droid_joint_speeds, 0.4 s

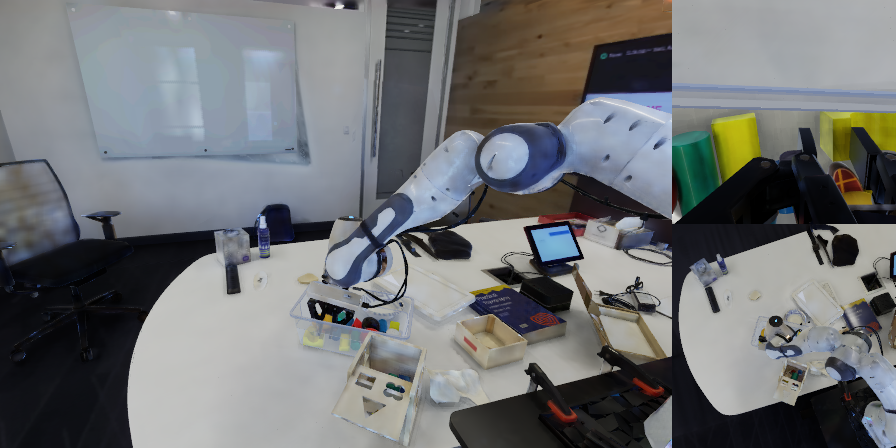R joints 23 68 11 -79 0 151 55, 591 406 49, -2 19 -98, 49 86 15, 28. Camera -152 611 664, 90 -28 -35, -29 -96 2

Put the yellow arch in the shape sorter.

[-0.01, -0.01, 0.00, -0.02, 0.01, 0.03, 0.00, 0.68]
